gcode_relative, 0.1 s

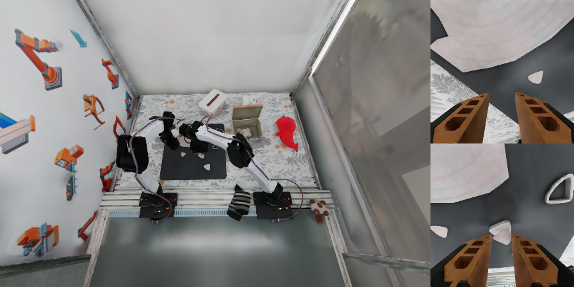R 263 82 37, -2 -3 -100, -11 -99 3, 27. L 305 255 52, 1 0 -100, -63 -77 -1, 38. Camera -177 -15 954, 48 1 -88, -1 -100 -2

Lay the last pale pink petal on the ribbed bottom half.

T1 G91 G1 X8.5 Y-27.8 Z9.9 A0.3 B-0.8 C-6.4 S24.4
T2 G91 G1 X-7.5 Y-15.2 Z-4.3 A0.0 B0.0 C0.0 S37.8
